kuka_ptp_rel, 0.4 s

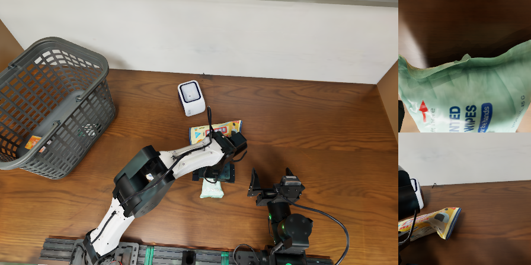R joints 0 1 1 -4 -6 5, 241 -229 185, 99 11 -8, 10 -99 -8, 98. L joints -50 129 97 -61 3 -50, 260 -67 21, -8 2 -100, 2 -100 -2, 95. Camera 1 -30 847, 48 2 -88, 7 -100 1

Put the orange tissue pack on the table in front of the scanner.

L: PTP_REL {A1 0.11, A2 -0.17, A3 0.37, A4 -0.27, A5 0.23, A6 0.16}
L: GRIP(95.9)
